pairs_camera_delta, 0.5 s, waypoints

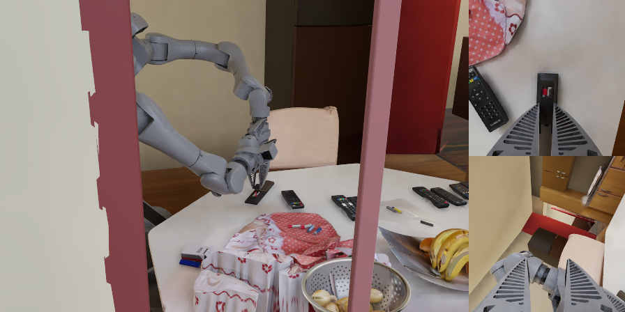R 115 -85 1789, 40 -50 77, 41 85 33, 72. L 86 106 1982, -2 95 31, -94 -12 31, 22. Camera 834, 0 -94 -34

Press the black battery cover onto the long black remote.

R: position x=+2 y=-5 z=-5 rotation rx=+3.8 ry=+1.5 rz=+1.2 grip=+2 | L: position x=-2 y=-1 z=-5 rotation rx=+1.9 ry=+2.4 rz=+0.0 grip=-4
